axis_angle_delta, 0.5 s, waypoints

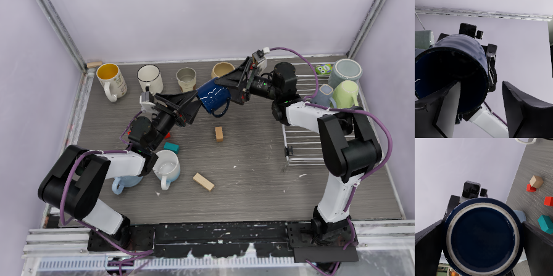R 400 -17 246, 41 91 -1, 25 -12 -96, 84. L 350 62 260, 80 -57 16, -4 22 98, 50. Camera -178 0 942, 50 3 -87, -1 -100 -5

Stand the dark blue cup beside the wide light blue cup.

right position: 0.0 0.0 0.0; gripper: 4.3
left position: 1.8 -1.6 0.9; rotation: 0.03 -0.45 0.89 1.4; gripper: 5.0
